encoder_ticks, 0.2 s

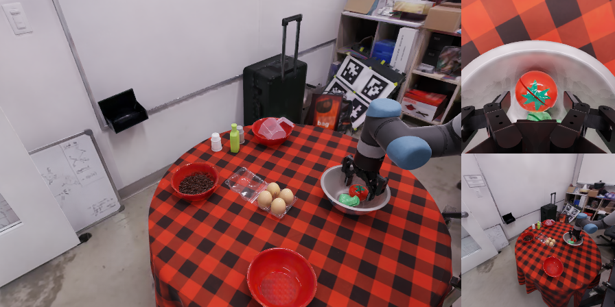R joints -215 -52 115 -153 -90 64, 516 -202 43, 0 0 -100, -99 16 0, 71. Camera 266 503 712, 61 -49 -62, -65 -76 -4
-402,1459,3358,306,1023,2777,71

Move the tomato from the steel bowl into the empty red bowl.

-402,1474,3355,293,1023,2773,71
